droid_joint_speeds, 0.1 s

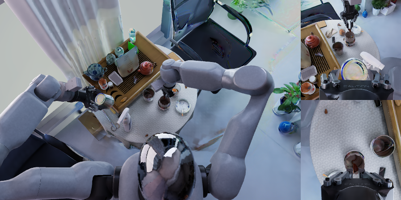R joints 54 69 -100 95 39 -25 -54, 447 -66 144, 0 0 -100, 87 50 0, 14. L joints 57 36 -19 -116 -75 9 53, 354 235 332, 14 -56 -82, -97 -24 0, 70. Camera -10 46 1311, 35 -2 -94, -1 -100 2

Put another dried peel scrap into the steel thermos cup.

[-0.31, 0.08, -0.09, -0.09, -0.08, 0.00, 0.26, 1.00, 0.00, 0.00, 0.00, 0.00, 0.00, 0.00, 0.00, 0.50]
